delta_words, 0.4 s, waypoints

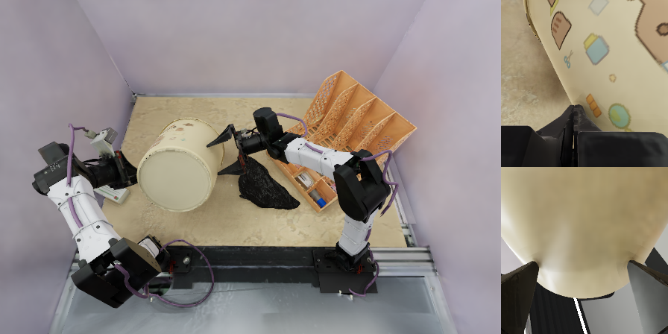R -101 619 370, -96 22 -19, 30 75 -59, 88. L -319 639 324, 44 62 65, 86 -50 -11, 0. Camera 857, 0 88 48, 100 -1 0

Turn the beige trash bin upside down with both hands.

R left 4 down 7 near 2 tipnear 17 cw 5 tipright 15 L right 36 up 11 near 28 tipnear 1 tipright 10
